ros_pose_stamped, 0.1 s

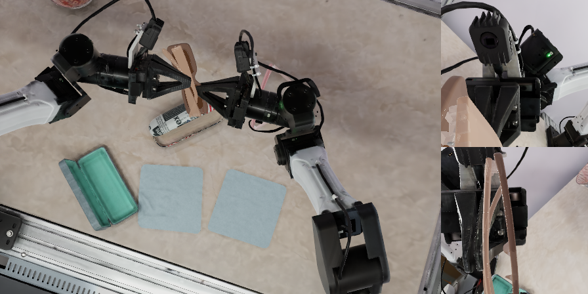R 381 11 182, -6 100 0, 68 4 -74, 3. L 376 45 219, 17 -98 -1, -68 -13 72, 0. Camera 165 -94 1125, 13 4 -99, 31 -95 0
right_pose: {position: {x: 0.3807, y: 0.0112, z: 0.1825}, orientation: {x: -0.651, y: -0.278, z: -0.237, w: 0.665}}
right_gripper: {position: 0.0032}
left_pose: {position: {x: 0.3764, y: 0.0449, z: 0.2194}, orientation: {x: 0.680, y: -0.208, z: 0.319, w: 0.627}}
left_gripper: {position: 0.0000}

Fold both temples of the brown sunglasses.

right_pose: {position: {x: 0.3781, y: 0.0111, z: 0.1825}, orientation: {x: -0.651, y: -0.278, z: -0.239, w: 0.665}}
right_gripper: {position: 0.0000}
left_pose: {position: {x: 0.3769, y: 0.0460, z: 0.2183}, orientation: {x: 0.684, y: -0.204, z: 0.316, w: 0.625}}
left_gripper: {position: 0.0002}
